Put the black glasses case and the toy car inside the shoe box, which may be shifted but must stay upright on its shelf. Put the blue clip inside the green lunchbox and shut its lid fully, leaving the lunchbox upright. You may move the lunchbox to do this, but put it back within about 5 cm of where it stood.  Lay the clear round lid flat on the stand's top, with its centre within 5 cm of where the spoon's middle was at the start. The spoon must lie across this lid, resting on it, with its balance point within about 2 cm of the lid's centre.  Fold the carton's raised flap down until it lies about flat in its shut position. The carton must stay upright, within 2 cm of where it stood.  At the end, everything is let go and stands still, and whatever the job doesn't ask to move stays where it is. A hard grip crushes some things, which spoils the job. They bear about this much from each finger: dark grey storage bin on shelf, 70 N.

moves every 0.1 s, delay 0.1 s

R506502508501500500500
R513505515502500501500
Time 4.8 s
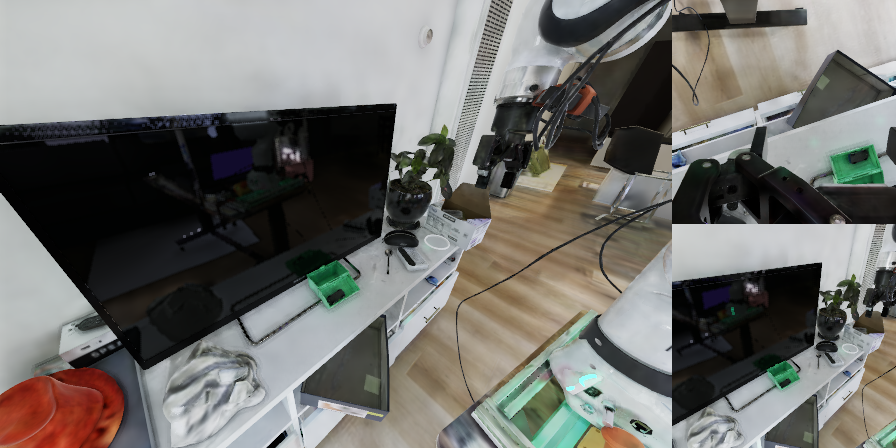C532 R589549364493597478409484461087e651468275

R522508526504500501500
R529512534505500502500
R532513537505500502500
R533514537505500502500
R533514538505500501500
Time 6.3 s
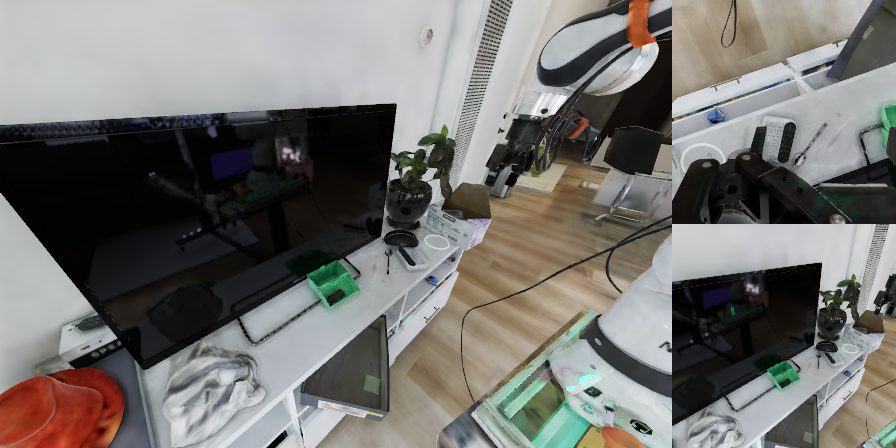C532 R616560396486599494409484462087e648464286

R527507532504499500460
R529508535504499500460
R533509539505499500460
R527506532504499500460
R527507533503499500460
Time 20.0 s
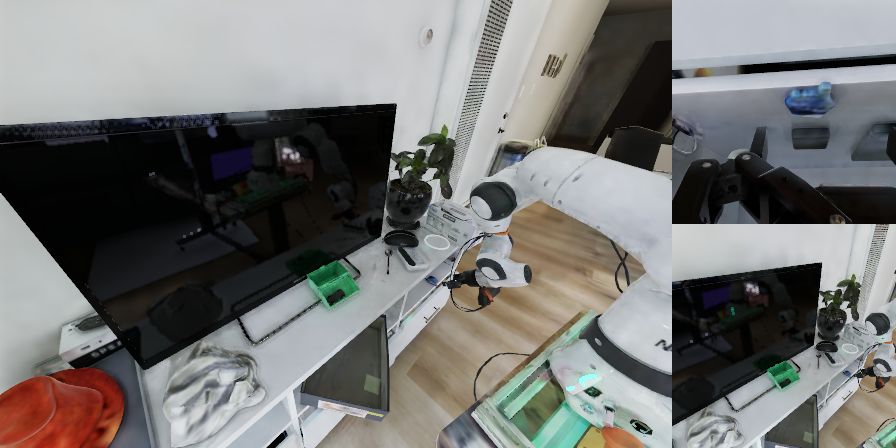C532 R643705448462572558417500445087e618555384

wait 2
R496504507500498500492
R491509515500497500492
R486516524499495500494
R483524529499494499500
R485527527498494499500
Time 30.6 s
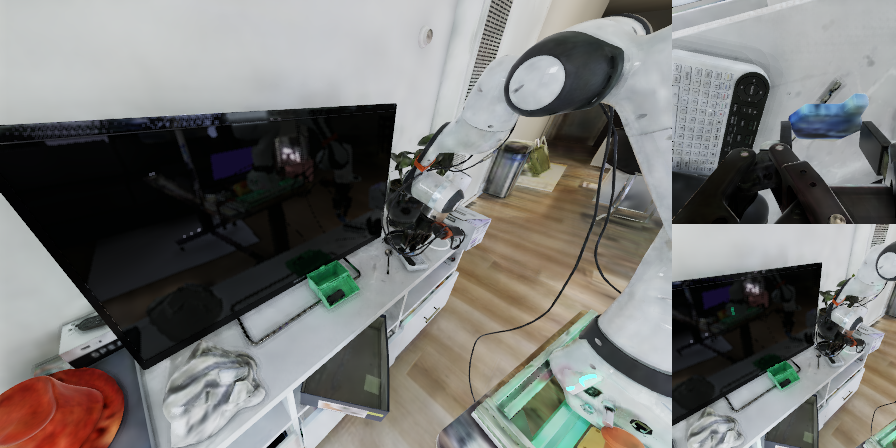C532 R572643426466594499417470454054e593492354

R461487490494498497490
R467488491495498498490
R464488490495498498490
R463490489494498498490
R460490488493497497490
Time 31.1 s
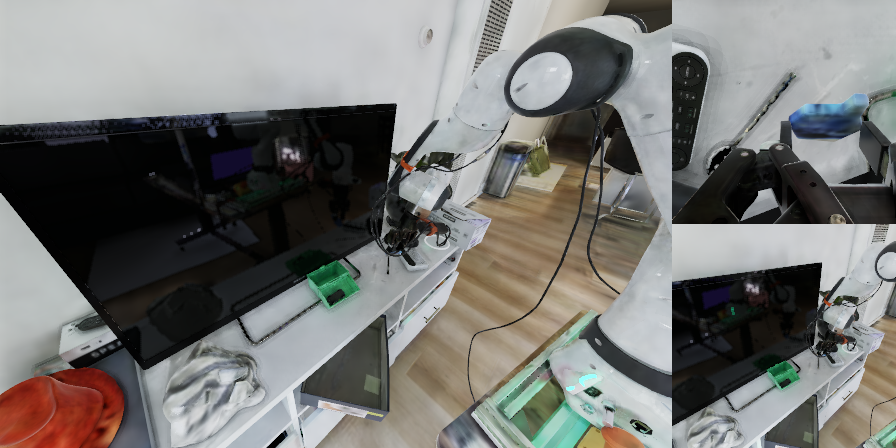C532 R558640424468594493419469451054e590492352

R468493491494498497490
R467495491494498496490
R466497491494498496490
R462497491494497496490
R470498493495498496490
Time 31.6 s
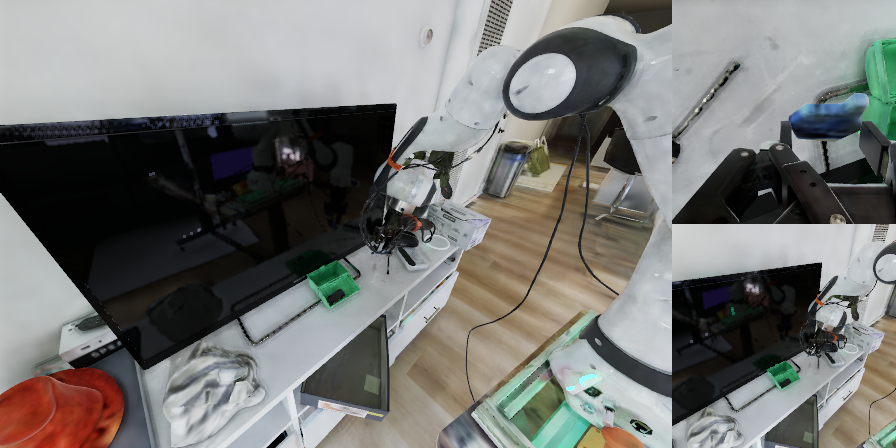C532 R541637420469594486422466448054e585493349

R468500493496497495490
R466502491496497495490
R461503490497497494490
R472503492497498495490
R470506492504498494490e487508492
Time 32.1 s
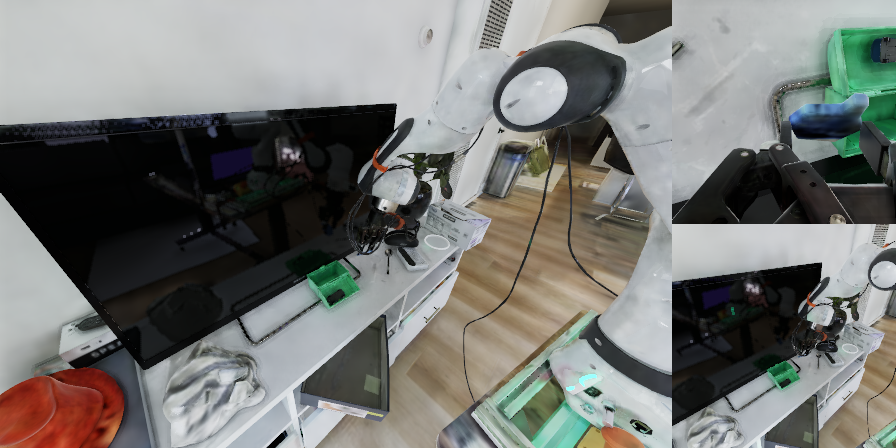C532 R528636417471594482424466445054e581496347

R469508491510497494490
R468508491513498494490
R463509488515497493490
R462511487517497493490
R465512489517498494490
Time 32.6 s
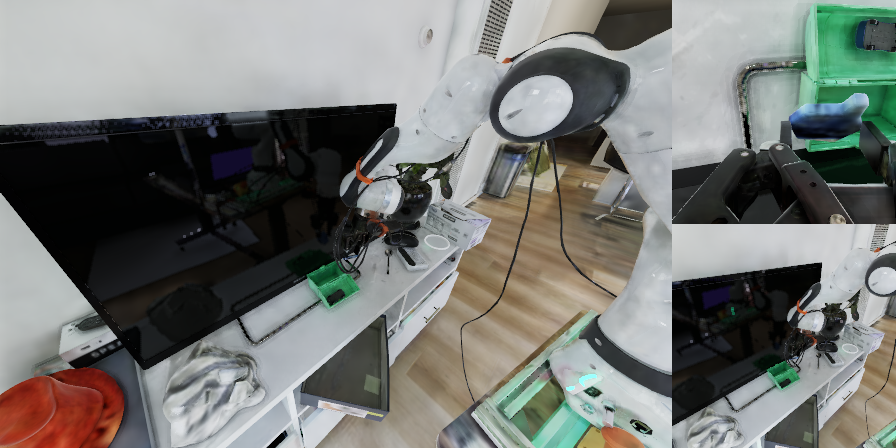C532 R515639413476597495426478436054e575499341

R465513490518498494490
R465514492519497494490
R468512495517498494490
R471517498516498495490
R474521501514499496490
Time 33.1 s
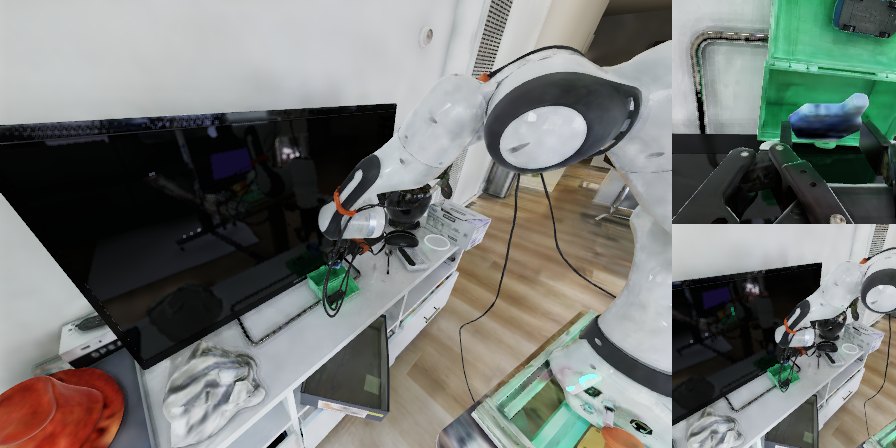C532 R500643407480597513429496429054e566506331

R483527505510500497490
R490531508507501497490
R495523510504501498490
R497520511503502499490e494521506
R496516510
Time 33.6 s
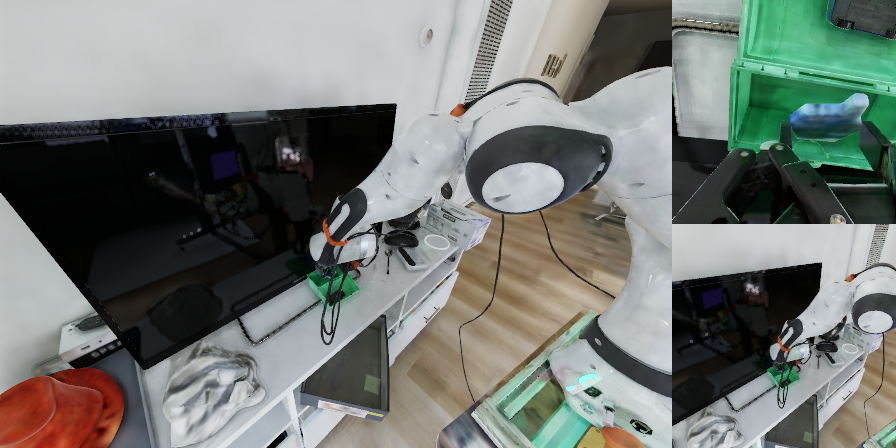C532 R497653407483596520431503428054e560515328

R496515508
R496512506
R496512504
R497512503
R496511503
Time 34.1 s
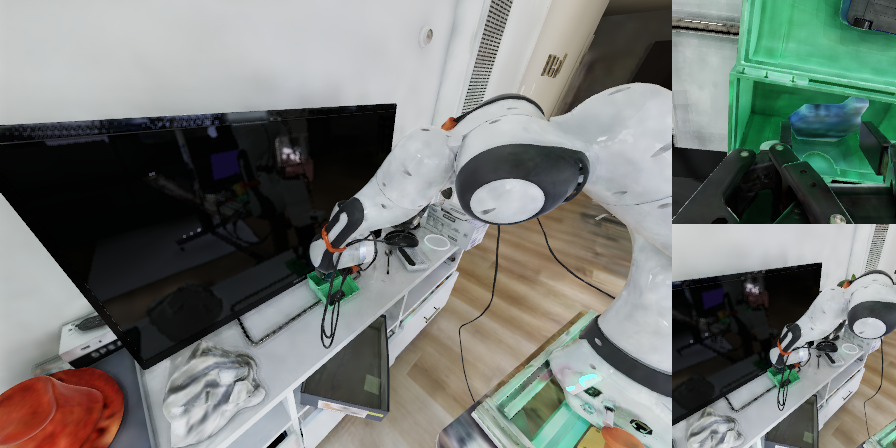C532 R497658408483596521430503428054e559520329

R496511503
R496510503
R496509504
R497506504
R497503503
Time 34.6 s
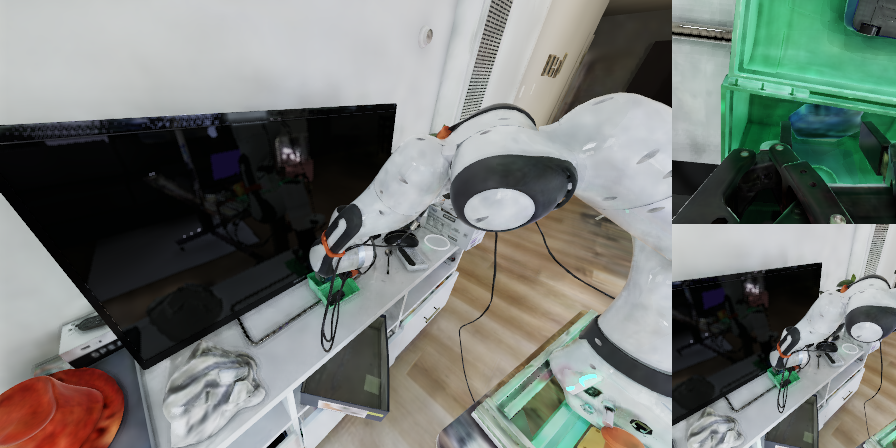C532 R496662408483596521430504428054e559522330

R497501503
R497500502
R497500502
R497500502
R498500502
R498501502
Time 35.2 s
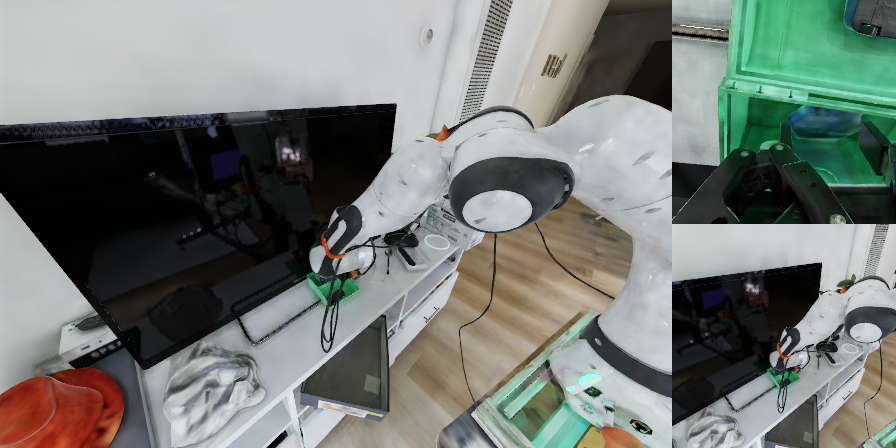C532 R496662408483596522430504429054e559523330

hold
hold
hold
hold
hold
R501500500500499499514
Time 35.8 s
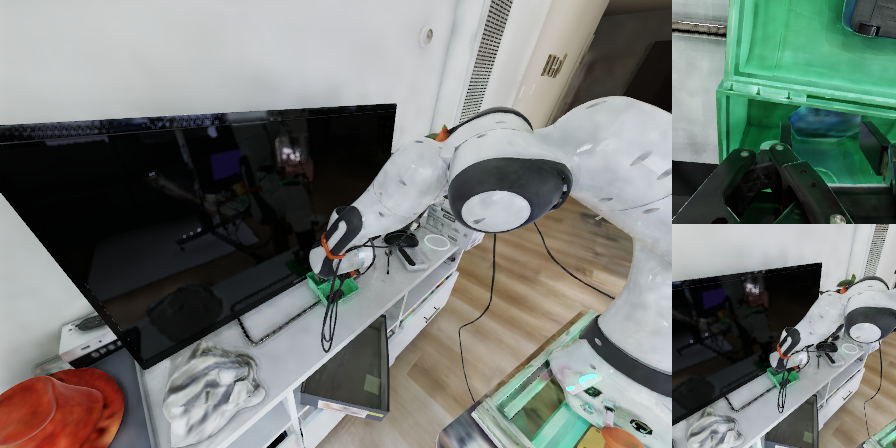C532 R495662409483596522429504429054e559523331

R501500500500499499512
R501500500500500500512
R501500500500500500506
hold
hold
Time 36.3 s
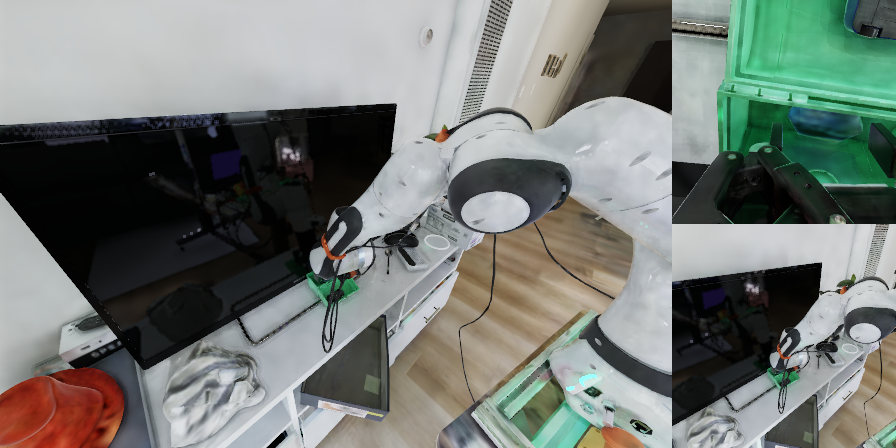C532 R496662409483596522430504429066e559523330

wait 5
R501490499
R501482498
R502465496
R505449493
R515447480496503497521
R525452467491506494521
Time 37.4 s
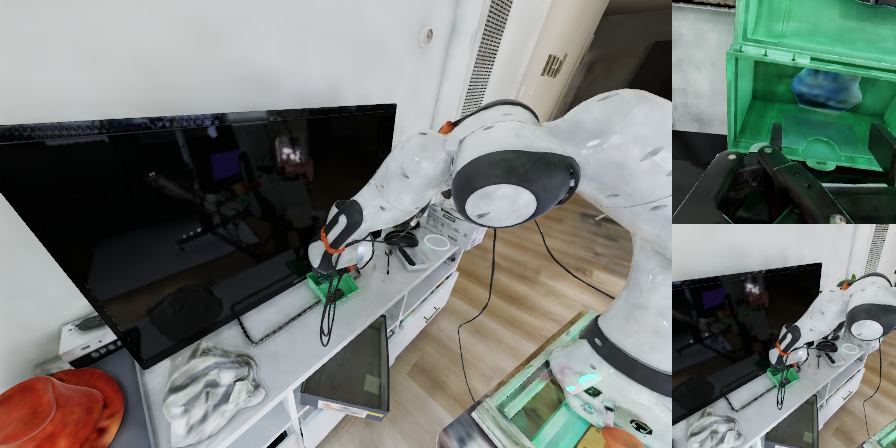C532 R494653411481595524429504430068e560518329

R532467459489507493518
R533480458490507493509
R532489463492507494500
R529494468493506494500
R525495474494505495500
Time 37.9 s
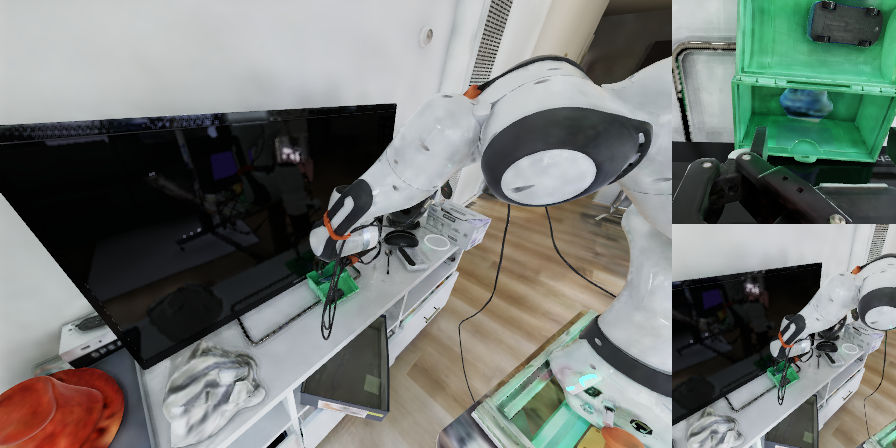C532 R500646401488598516424501435087e562508322

R521494478495504496500
R517492480494504496500
R514491481494504496500
R511490481494505496500
R510490481494505496500
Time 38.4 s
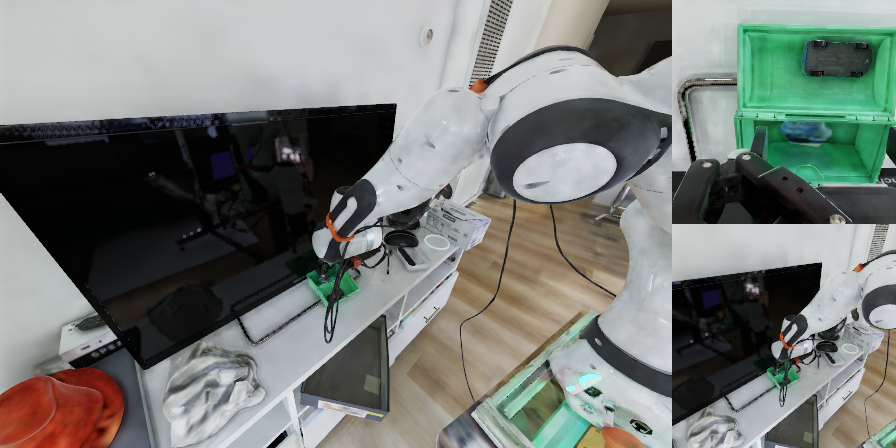C532 R503646397491599512421501439087e562506320

R509491481494504496500
R509492485495503496500
R509492488497502497500
R508492491497501498500
R508493491498501498500
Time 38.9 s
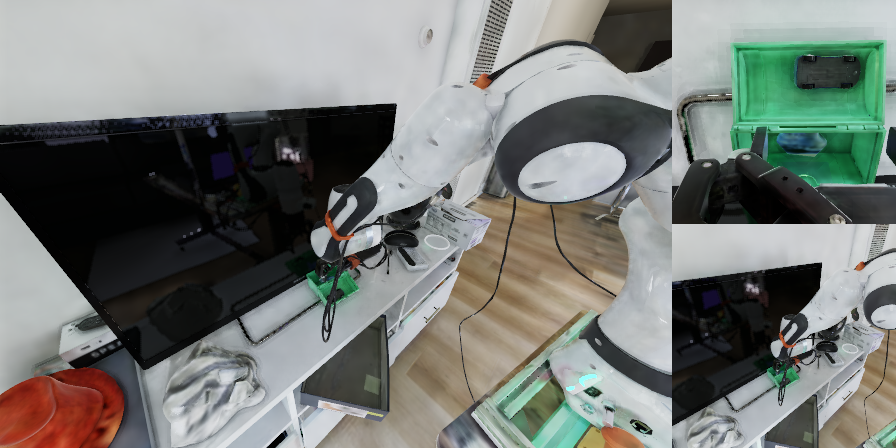C532 R503646394494599509419500441087e562505319

R508493491498501498500
R508493491498501498500
R507493492
R505494494
R504496496
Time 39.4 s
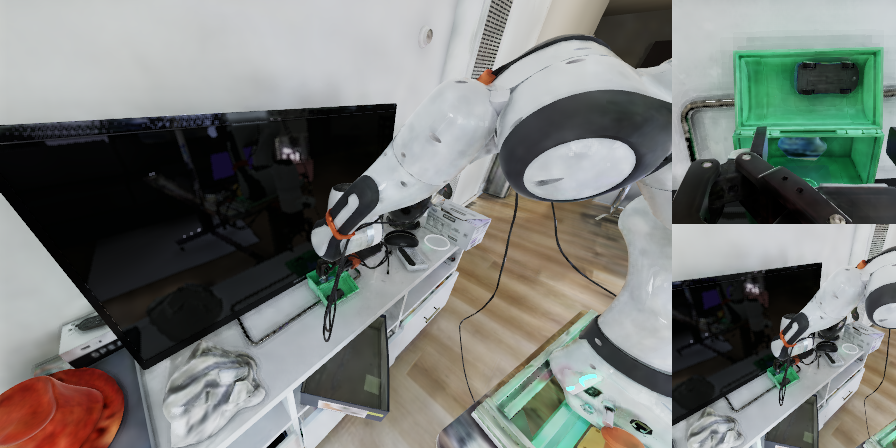C532 R505644392495600508419501442087e563504318

R502499499
hold
hold
R499501501
R499501501
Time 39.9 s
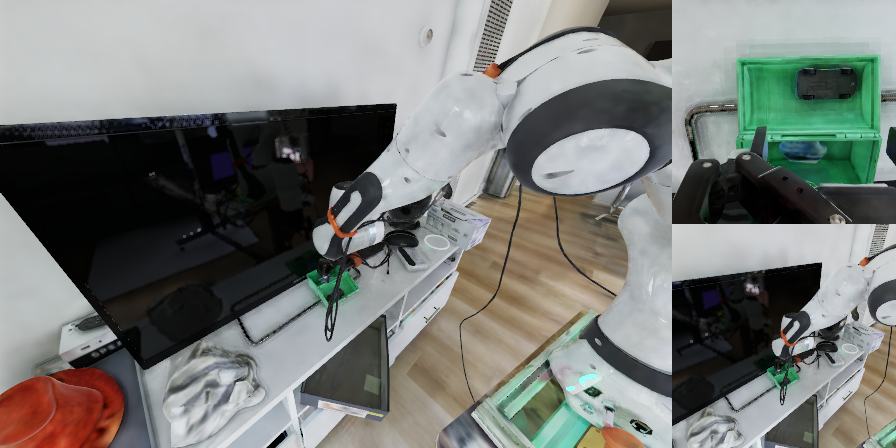C532 R505644392496600507419501442087e563504318

R499501501
R499501501
R499501501
R498501501
R499501501
R499501501
R499501501
R499501501
R498501501
R498501501
R498501501
R500510499
R502518497
R504530493500499500500
R506539492500498501500
R504540495
R503536499
R498529502
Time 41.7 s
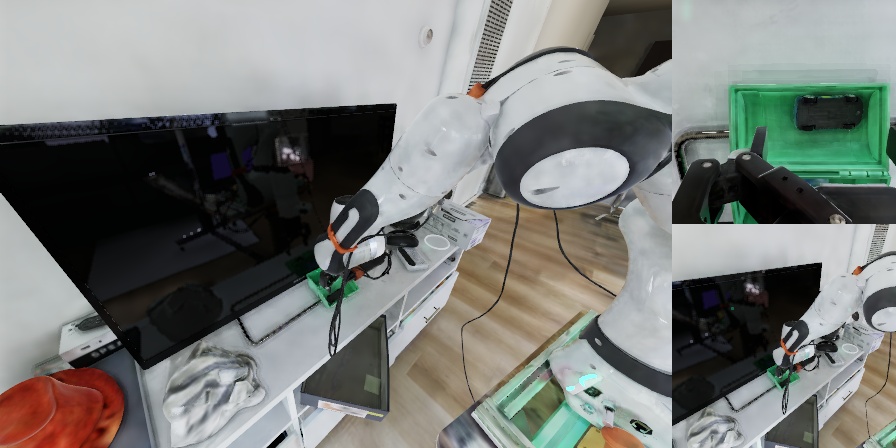C532 R508655388497600507419502441087e561508319

R493523504
R489518503500498503500
R488517502500498503500
R489518503
R492521505
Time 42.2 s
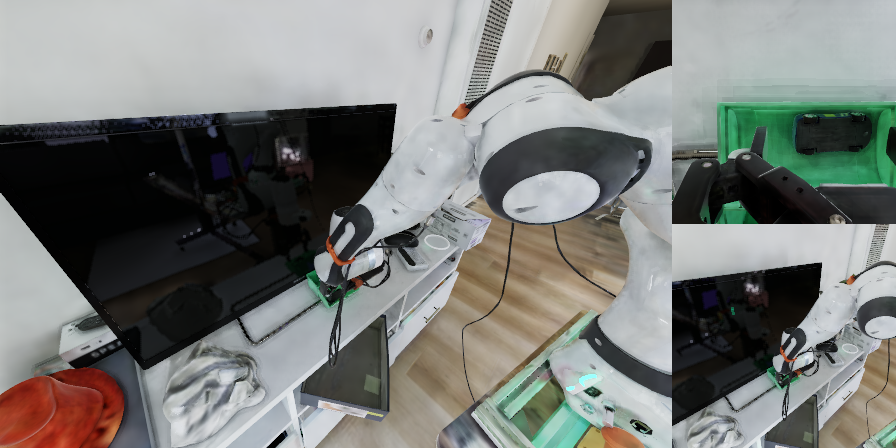C532 R507661387497600508419502441087e559513320

R494523507
R496525508
R496520507
R495514506
R494508505
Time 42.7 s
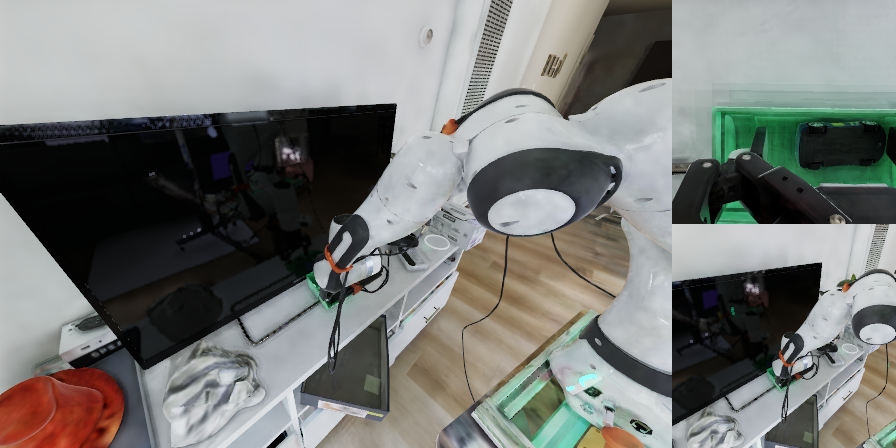C532 R507667388498600508419503441087e558518321

R494505504
R495504503
R496504503
R497504503499499502460
R498503502500499501460
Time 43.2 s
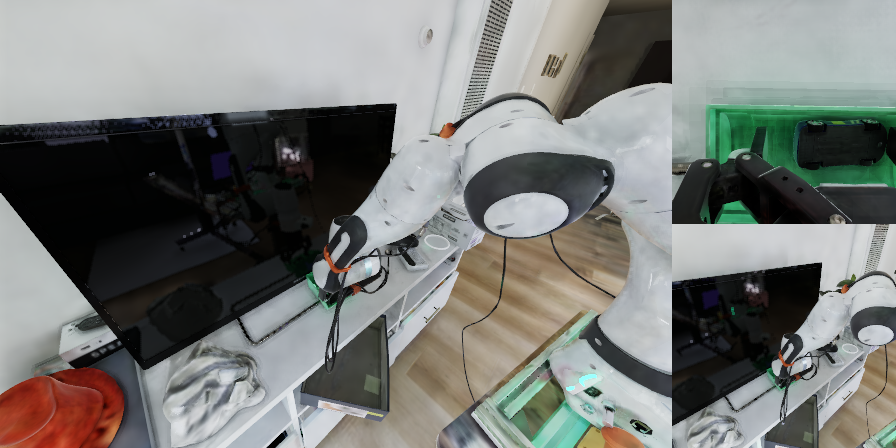C532 R506668389495600507420501441079e558519322

R499502501500500500460
R500501500500500500460
R500501499500500500460
R500501499500500500460
R500501499500500500460
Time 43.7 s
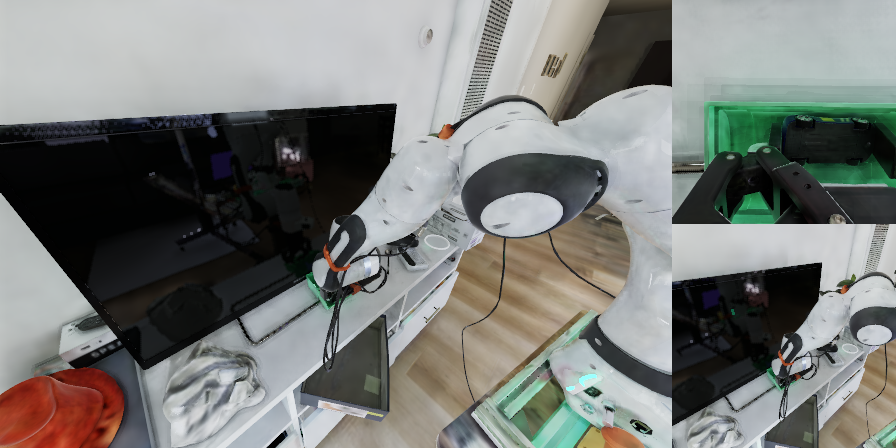C532 R506668389495600507420500440067e558518323

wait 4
R500491499
R500482499
R500466499
R501450499
R503444498
R508444493
R513458490498501497490
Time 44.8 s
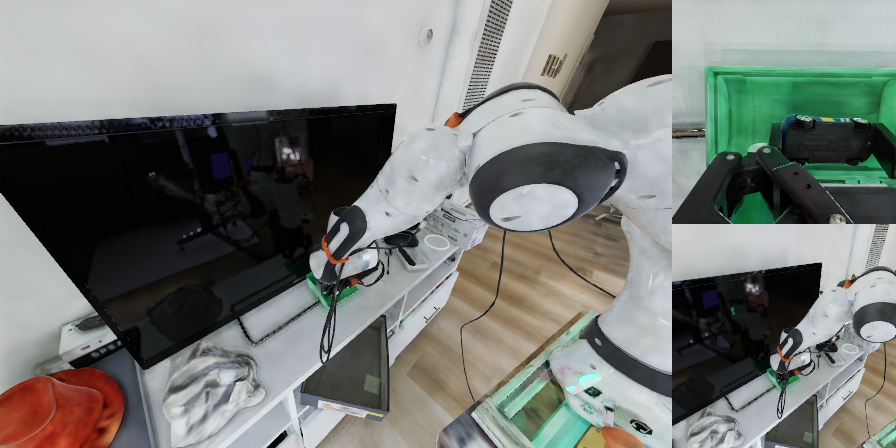C532 R502658391492599509420500440067e559515321

R516472490498501497490
R517482490498501496490e510477498
R517488491498501496490e508482500
R515489492498502497490
R512488493498503498490
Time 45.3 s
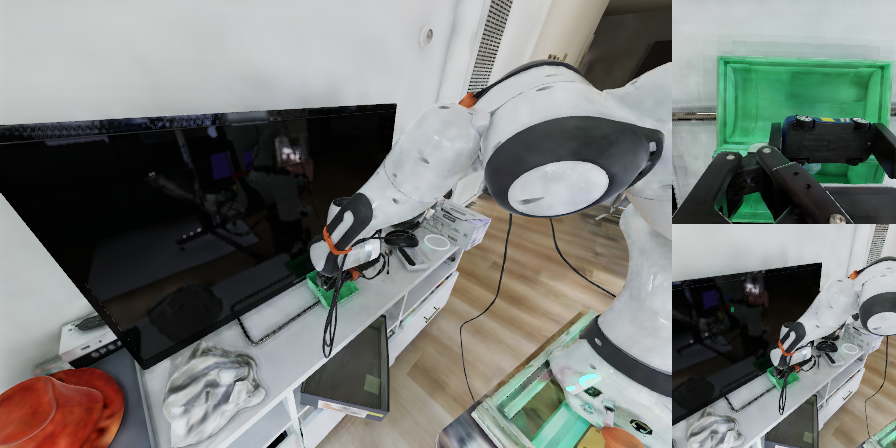C532 R503654390494599509421501439067e561509320

R509488493498502498490
R506490494
R504494496
R502498498
hold
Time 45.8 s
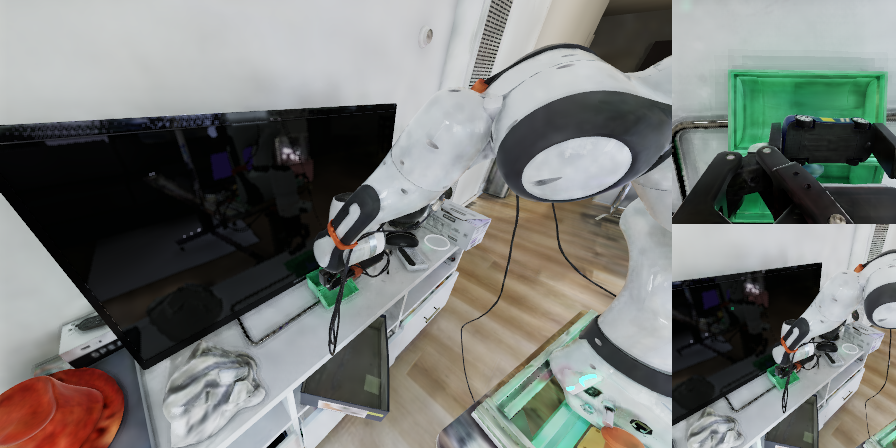C532 R506650388495600507420500440067e562506320

R500503501
R499503502
R498503502
R498503502
R498503503
R498503503
R499503503
R498502503
R498502503
R497501503
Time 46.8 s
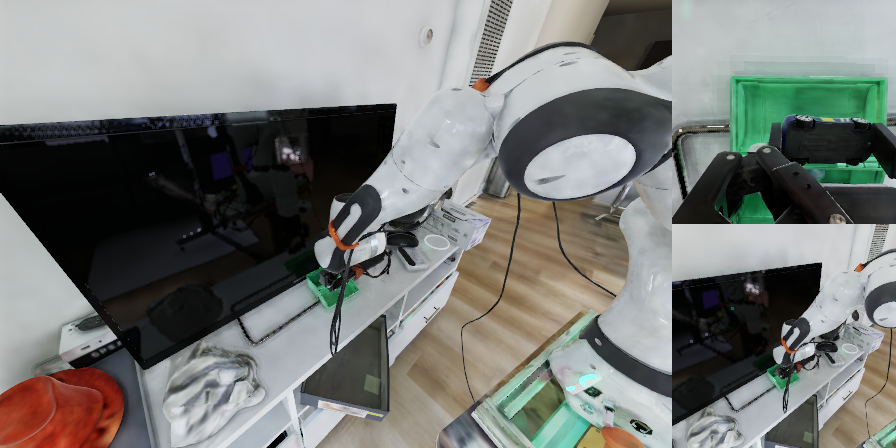C532 R506650388496600507420501440067e562505319

R497501503
R498500502
R499500502
hold
hold
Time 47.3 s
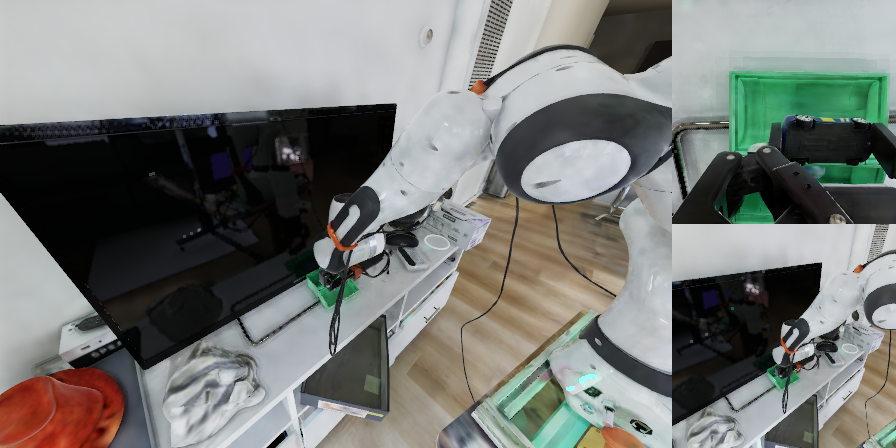C532 R506651389496600508420501440067e562506319

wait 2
R506501491
R511501483501498500490
R520502472501496500490
R527502462502495500490
R530500457502495500490
R532497454501494501490
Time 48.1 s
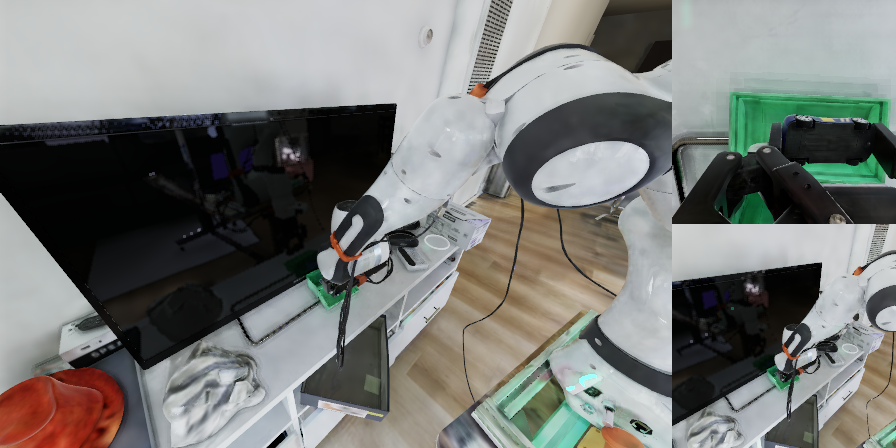C532 R510654382498599511422505438067e562505316

R533494452501493501490
R534493452501492501490
R535493451501491500490
R534494451501491500490
R533495451502490500490
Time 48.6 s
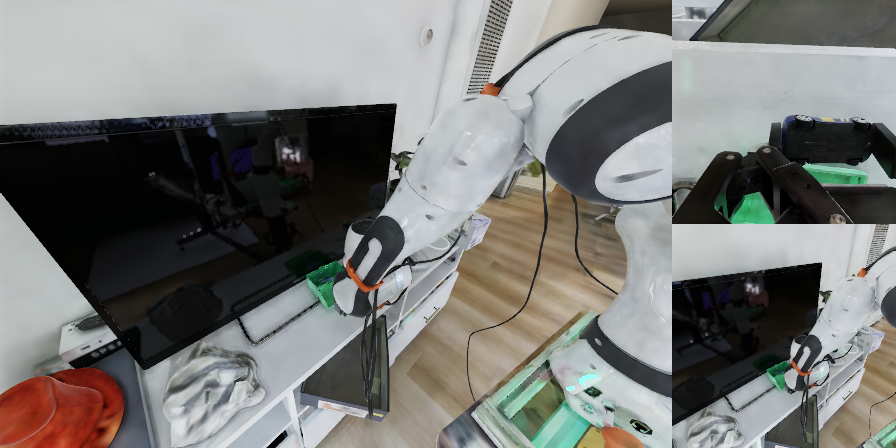C532 R519657366498599514426508433067e563502310

R532500454502490500490
R531506456503490500490
R529509459503490500490
R524519469503492500490
R520529480503495500490
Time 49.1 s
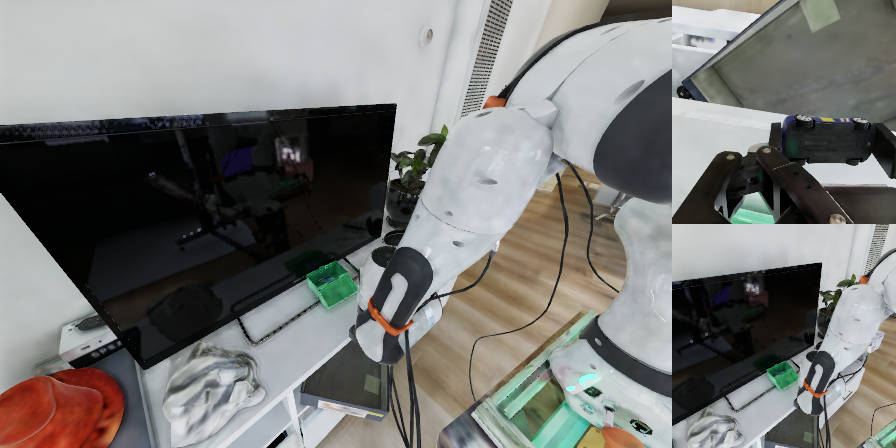C532 R527662349497598518433511426067e563503307

R517537489503497500490
R514544498503498501490
R508548503503498501490
R502550505503498501490e482551521
R498551509503498501490
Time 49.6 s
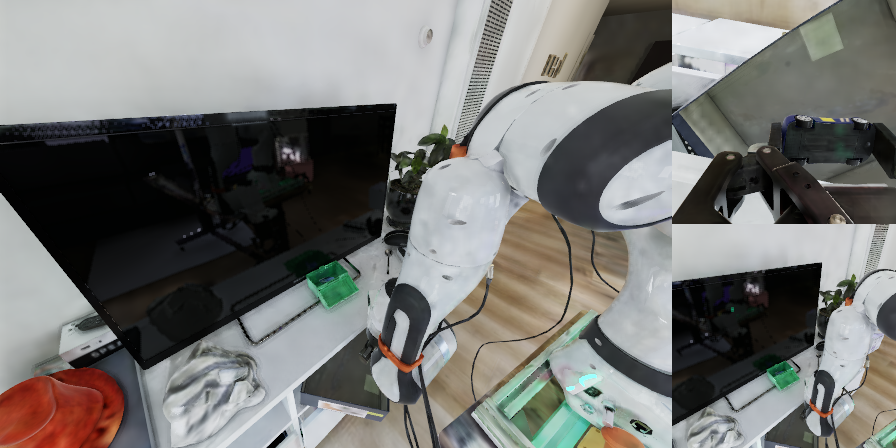C532 R533678346497598521435514426067e557516311

R495551510503498502490
R494546509503499502490
R493546512503500503490e492550507
R492546514504500503490
R493536514503500502490
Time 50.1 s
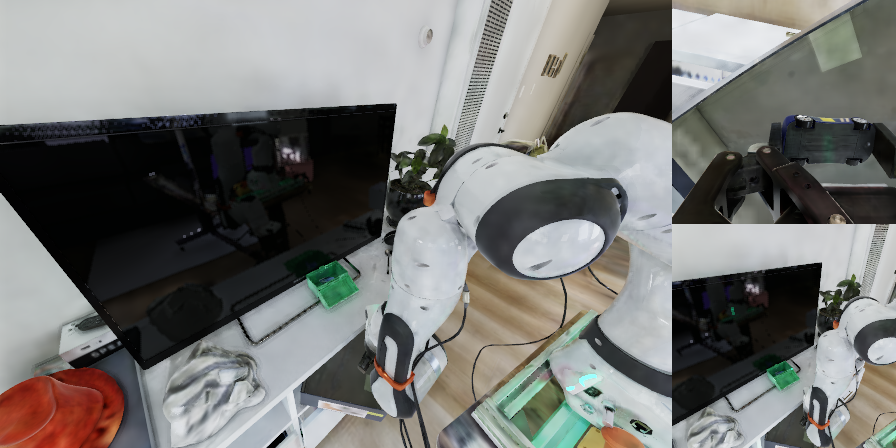C532 R533695350496597524435516426067e554533314

R494535516504500502490
R492532516504499502490
R491529515504499502490
R492527514503499502490
R493524512503499502490
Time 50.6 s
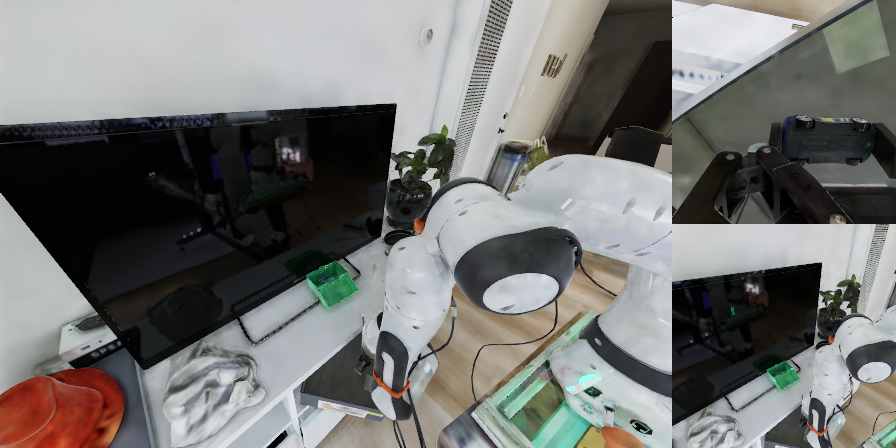C532 R531706355495596527435518426067e553544314

R494520510503499502490
R495515507
R496512506
R496509505
R497508505
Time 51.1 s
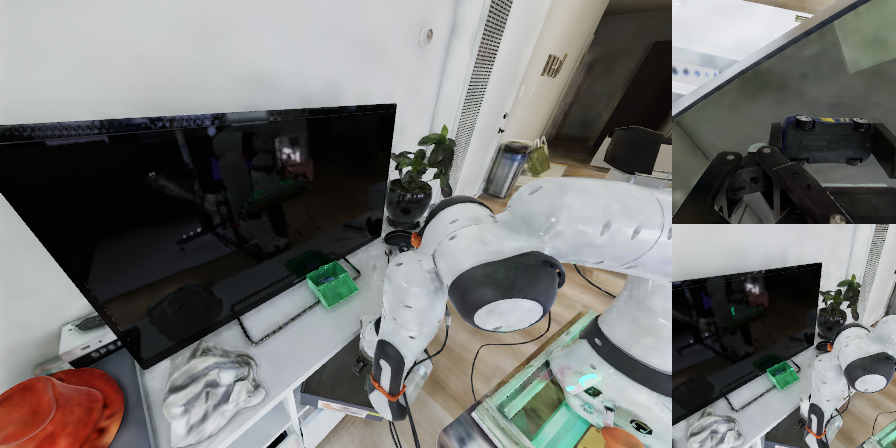C532 R530712358494596529435518426067e554552314

R497508505
R498509505
R499508504501500501490
R499505502
R500503501
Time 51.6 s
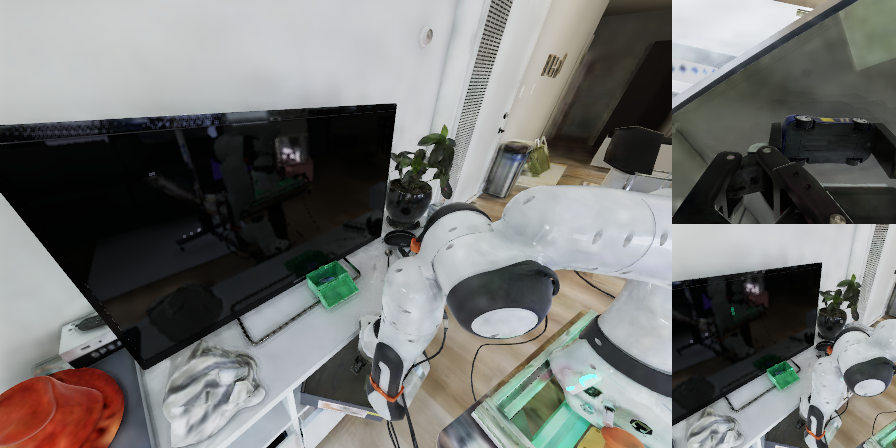C532 R530714359493595530435519426067e554555314

hold
hold
hold
hold
R500499500501500500514
R501499500501500500509
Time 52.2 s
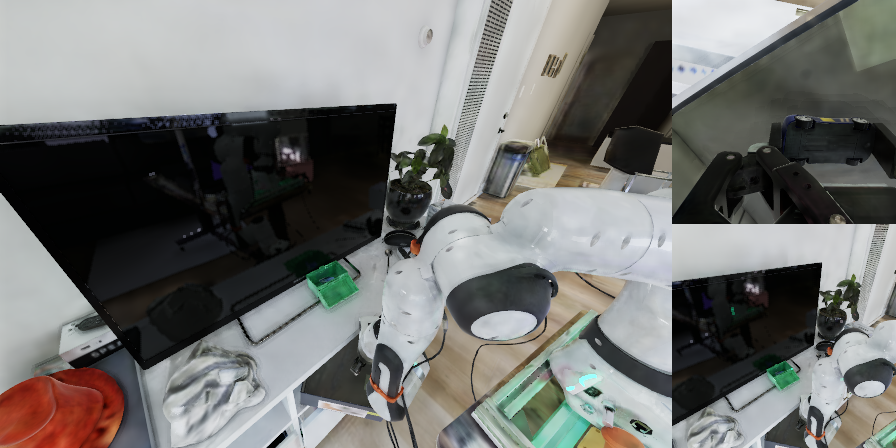C532 R529715359493595530435518426070e554556314

R501499500501500500509
hold
hold
hold
hold
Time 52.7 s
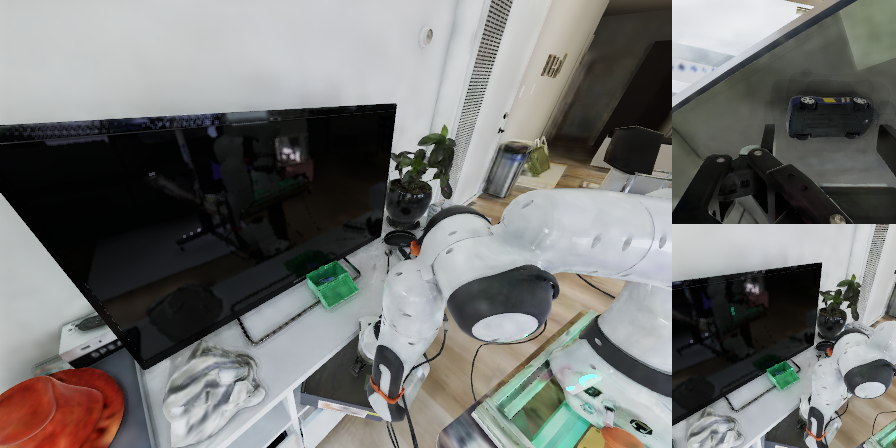C532 R529715359493595531435519426076e554556314

hold
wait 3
R502490495
R503480490
R506462481498500499500
R508445472495500498500
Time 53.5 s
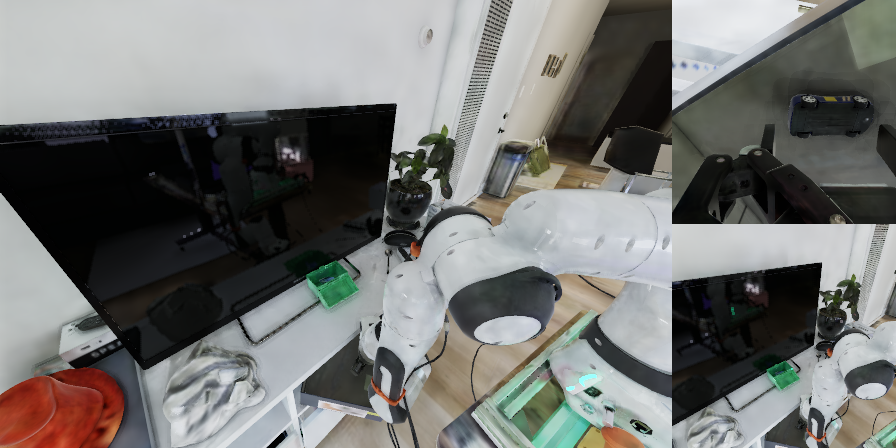C532 R530711358492594532435520426076e554550313

R508429466492501498500
R509417464490501497500
R509433472492500497500
R510429478492500497500
R511426482492499496500
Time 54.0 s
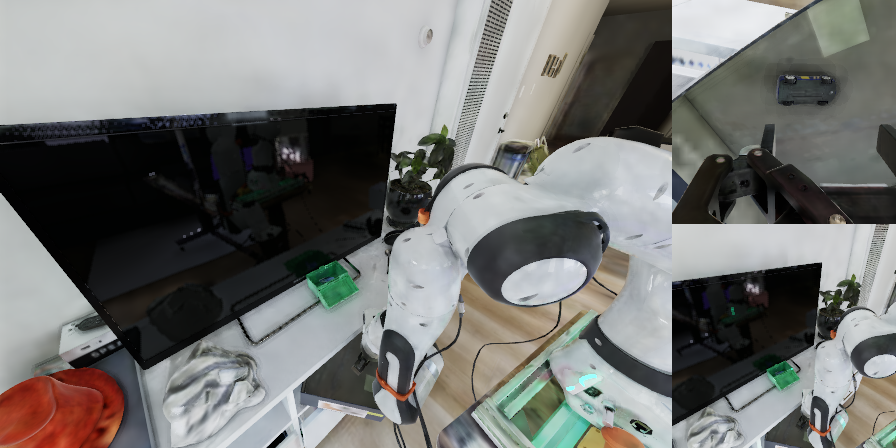C532 R530692350492596528434516427076e554531311

R509419485492499496500
R506411487491498496500
R506431488493497496500
R499432496491498497500
R493434503490498498500
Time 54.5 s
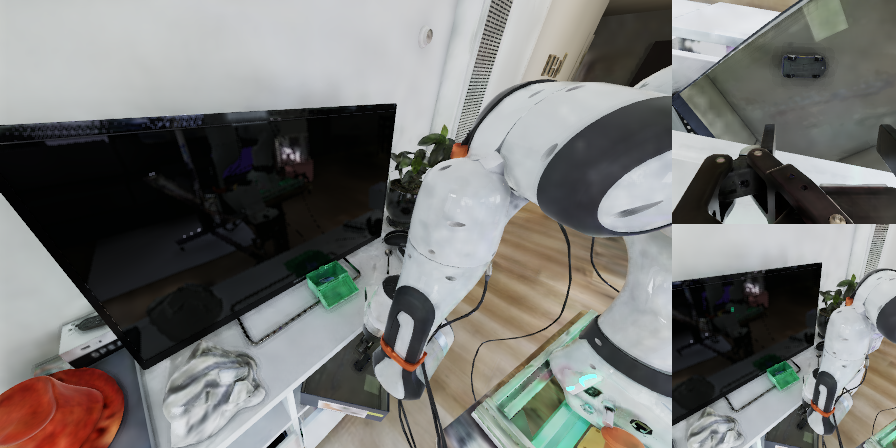C532 R529668349494597522433513427076e560508310

R484444514488500500464
R477453520485501503464
R473463524483501505467e530467553
R479476520486500505477e523479548
R474483524487500506487
